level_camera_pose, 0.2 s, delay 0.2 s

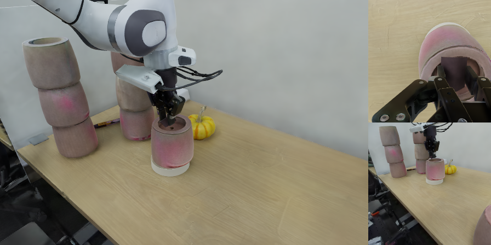R -51 360 605, 3 100 5, -72 -1 69, 31. Camera 556, 0 52 85, 100 0 0
R487590401503600505428499569031

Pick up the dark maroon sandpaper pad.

R490594409504600506420500559000
